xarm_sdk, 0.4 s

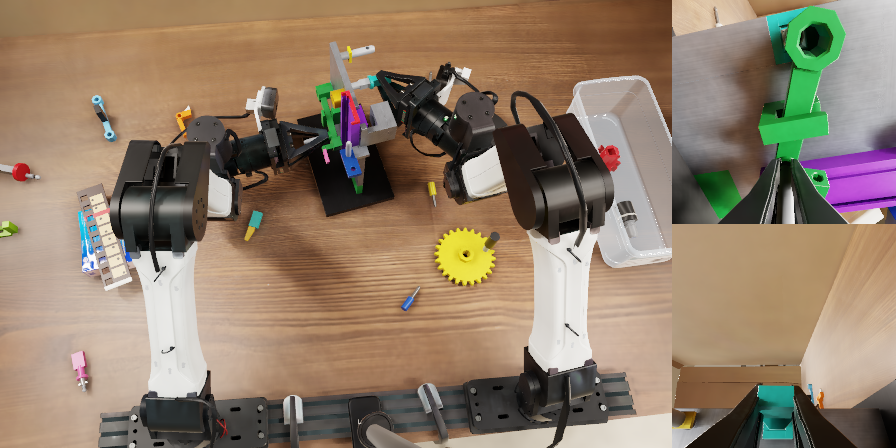R 522 -72 112, 75 66 0, -1 0 -100, 18. L 434 42 94, 20 -98 1, -19 -2 98, 8. Camera -41 47 891, 37 -2 -93, -8 -100 -1
right.set_servo_cartesian([522.3, -72.2, 111.5, -90.1, 0.5, -48.8])
right.set_gripper_position(161)
left.set_servo_cartesian([433.7, 42.0, 94.1, 89.2, -10.8, 11.5])
left.set_gripper_position(69)

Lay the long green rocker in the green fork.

right.set_servo_cartesian([516.8, -49.9, 112.2, -90.1, 0.5, -47.4])
right.set_gripper_position(130)
left.set_servo_cartesian([433.7, 42.0, 94.2, 89.2, -10.8, 11.5])
left.set_gripper_position(52)
